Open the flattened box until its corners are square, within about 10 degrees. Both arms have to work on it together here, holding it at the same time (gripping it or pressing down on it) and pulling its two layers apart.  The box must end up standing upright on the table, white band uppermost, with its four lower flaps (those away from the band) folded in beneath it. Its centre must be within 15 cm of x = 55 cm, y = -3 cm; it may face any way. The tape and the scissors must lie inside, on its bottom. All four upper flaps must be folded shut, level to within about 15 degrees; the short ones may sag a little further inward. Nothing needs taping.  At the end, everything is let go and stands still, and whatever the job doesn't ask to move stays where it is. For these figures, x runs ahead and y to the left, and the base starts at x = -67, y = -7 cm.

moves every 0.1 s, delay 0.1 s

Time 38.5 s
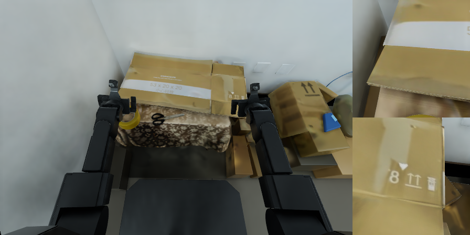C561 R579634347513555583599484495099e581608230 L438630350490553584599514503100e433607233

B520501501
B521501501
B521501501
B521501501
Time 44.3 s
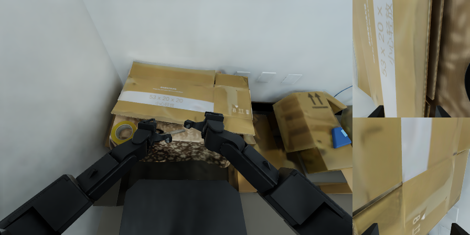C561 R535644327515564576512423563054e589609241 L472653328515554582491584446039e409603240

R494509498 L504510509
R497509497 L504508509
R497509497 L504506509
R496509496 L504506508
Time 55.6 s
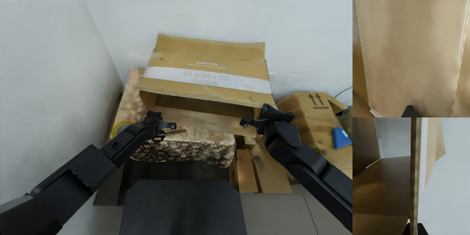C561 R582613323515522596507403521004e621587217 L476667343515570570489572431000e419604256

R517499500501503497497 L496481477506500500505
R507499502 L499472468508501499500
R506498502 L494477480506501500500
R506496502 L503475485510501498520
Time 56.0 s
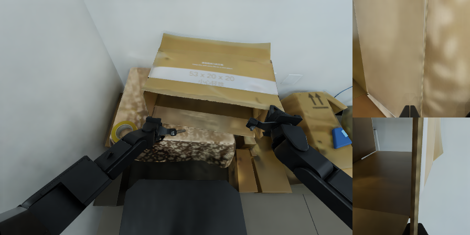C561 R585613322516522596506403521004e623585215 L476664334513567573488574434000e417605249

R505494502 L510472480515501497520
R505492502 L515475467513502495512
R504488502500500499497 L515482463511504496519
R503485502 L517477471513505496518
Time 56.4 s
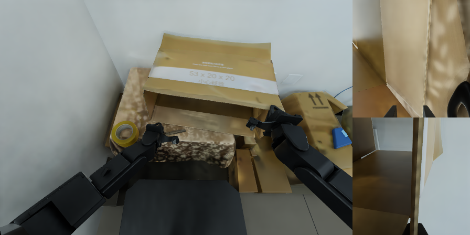C561 R585612322517523596506403523004e623585215 L480657324516552584490586449027e414606239

R503484502 L515478479511504497510
R501481503501500500497 L519481479510507497517
R500478503 L525480480513510496516
R500477504502499500497 L519484483509508496509
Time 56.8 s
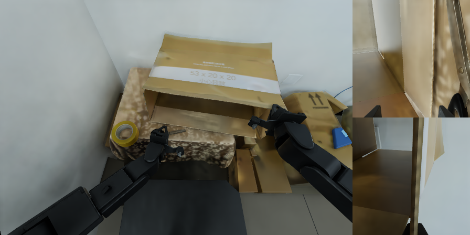C561 R585610322518526595505403525004e625583216 L487651317524538589490592463047e414607234

R499475503501500501497 L520491488507508495509
R498471503500500500497 L527487494511511493508
R496465504 L528495504509511493500
R497465504502499500497 L527499512506510493500
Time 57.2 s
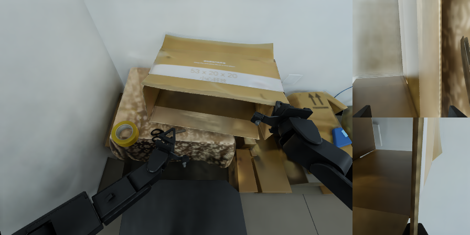C561 R585603321519529594505404528004e627581217 L498649311542523587493597477059e416608234

R497475503 L519494516505506495500
R498482504504498500497 L507494519503501498500
R500489503 L503498518
R502492502 L504496521
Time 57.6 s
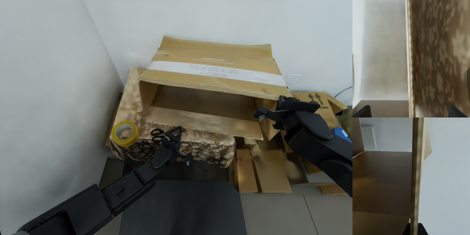C561 R584598322517529594506404529004e628579219 L503649316548519586494598481059e419609238

R502492502 L503492516502499497500
R502492502 L502492513501499497496
R501494502 L501495512
R501495502 L502492514
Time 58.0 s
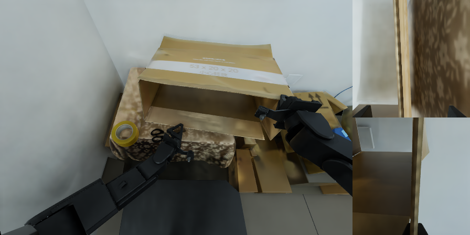C561 R584597322517528594505404528004e629578219 L504651320549519585494598481056e422609241

R500497501 L502491514502499498500
R500497501 L502492514502499498500
L501493514
L501491513501499497500
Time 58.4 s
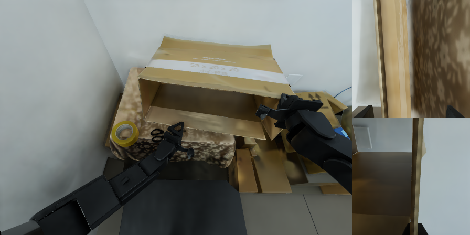C561 R584596322517527595505404527004e629578219 L505651323549519585494598481056e423610243

L501491510501499497482
L500490508502499498482
L501490506502499498491
L501490506502499498500
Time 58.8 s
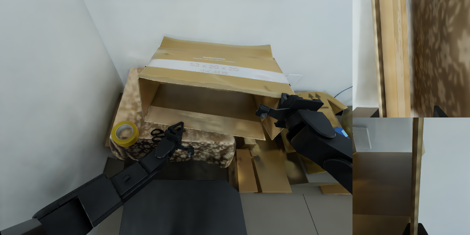C561 R584596322517527595505404527004e629578219 L505652324549520585494598481036e424610244

L501490506502499497500
L501490506502499497500
L501493505501499499482
L500495503500500499482
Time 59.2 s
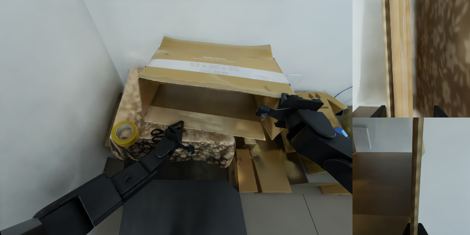C561 R584596322517527595505404527004e629578219 L505650325548518586495598482028e424610245

L501495501501500499491
L500495501
L501496500
L501497500
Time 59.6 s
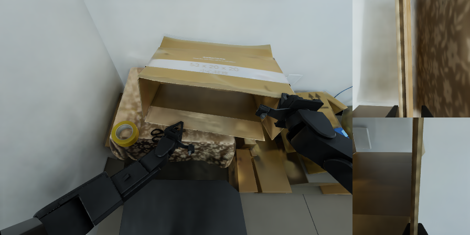C561 R584596322517527595505404527004e629578219 L505650325548518586496598482017e424610245

L500499500500500499483
L500500500500500500483
L500500500500500500495
L500503498
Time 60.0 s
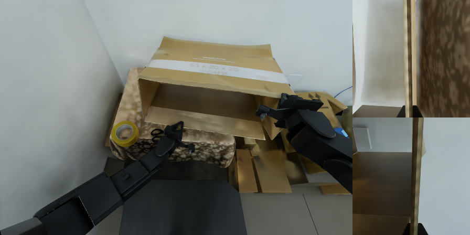C561 R584596322517527595505404527004e629578219 L506648326548516586497598483004e424610245

L500503499
L500503499
L499503499
L499502499
L499502499
L499502499
L500502499
L499502499
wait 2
R500501500500501500517
R500501500500500500517
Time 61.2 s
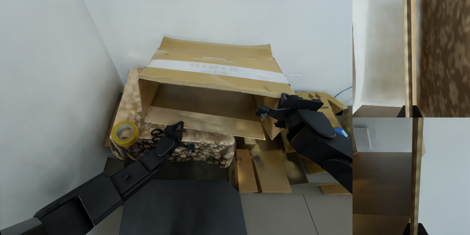C561 R584596322517527595506404526007e629578219 L506649326548517586497598483004e424610245

R499503500499500500513
R500506498 L500497501
R499505498 L501497501
R499505499 L500498500
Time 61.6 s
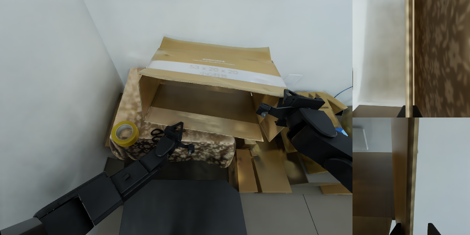C561 R584595323517526595506403525019e629578219 L505650326548518586496598482004e424610245

R499504499
R499504499499500500521
R499504499499500500521 L501498500
R499503499499500501511
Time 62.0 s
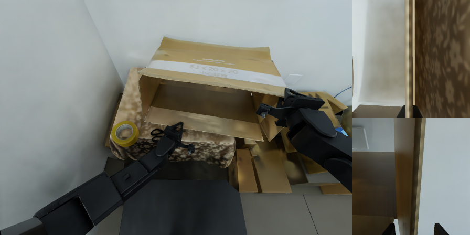C561 R584595323517526595506404526034e629578219 L505650326548518586496598482004e424610245

R500502499
R499502499
hold
R497497486 L501498500
R496492472
R493490462
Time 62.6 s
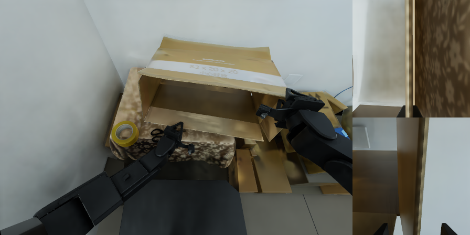C561 R583596317518528594508404527039e629578217 L505650326548518586496598482004e424610245

R497488476
R494499480502499498486 L500492496
R491510477503500498486 L499486492499500500497
R484524469500499500494 L499481489
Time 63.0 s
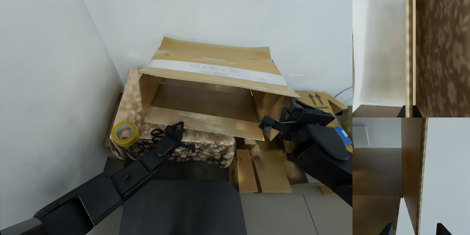C561 R581593308519523596505403522024e629576209 L506646325548518586496598482004e423609244

R486520478 L497489490
R489519480499499500486 L497491490
R489519476502500499486 L497489489498500501497
R484531468498500501493 L496484487
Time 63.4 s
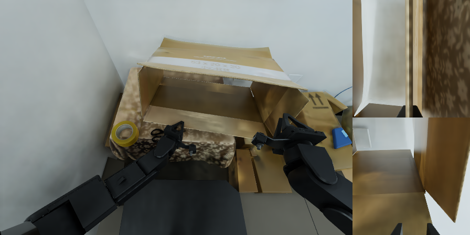C561 R576599300518519596505402519010e625578202 L505642322547519586496598481004e420609242

R489525478497500500500 L497487491
R489522483499500499490 L498488492
R485523482502499499490 L498487490498500500497
R481534476499500501500 L497485488
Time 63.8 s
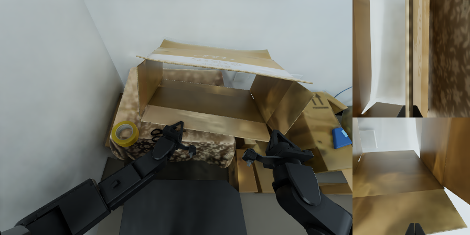C561 R571605294518517597505402517000e620582196 L505637320547519586496598481004e417608240

R481538485499500499500 L497483491
R480538495 L498485493
R479538500500500499500 L498485494
R486523502 L499491495
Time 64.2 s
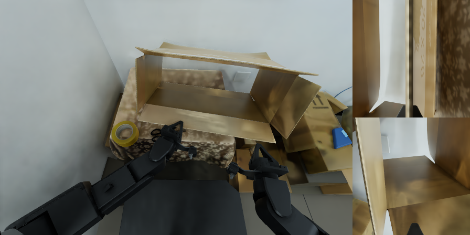C561 R563618289518517597505401516000e611589192 L504630317547519586496598480004e414606239

R486526502501500499500 L498491496
R482528502503499498500 L498490495
R477537502501500498500 L497486494
R484527500 L498490495
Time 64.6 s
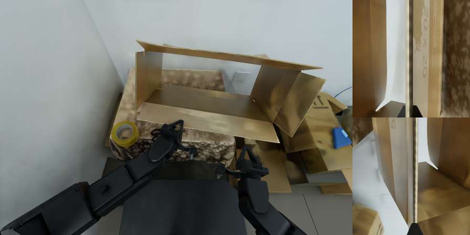C561 R557627290519512597504401512000e603596193 L504626315548520586496598480004e413606239

R486522510500499499500 L499490496
R483518520 L498490497
R479520525502499499500 L498487498
R480518525 L497485499499500500497
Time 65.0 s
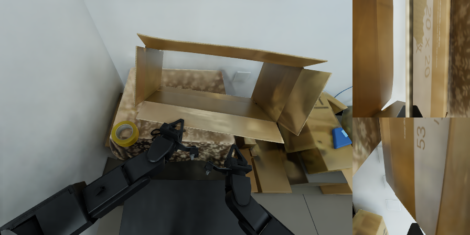C561 R551635295519511598504401511000e595603198 L504621314548520585496598479004e412605239

R483518527500499498500 L497485501
R483514531501500499500 L497484501
R487510521 L498489502
R489510521501499499500 L497488504
